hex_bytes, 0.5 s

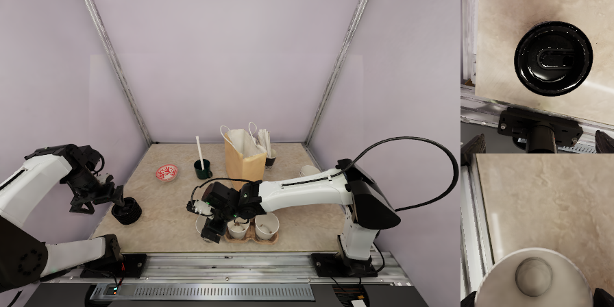R -81 553 264, -56 82 14, 21 -3 98, 94. L -450 504 298, 0 100 -1, 95 1 31, 94. Camera 663, 0 64 77, 100 0 0

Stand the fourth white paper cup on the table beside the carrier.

86A8E34F175A7ED8E1001800800800800800800010
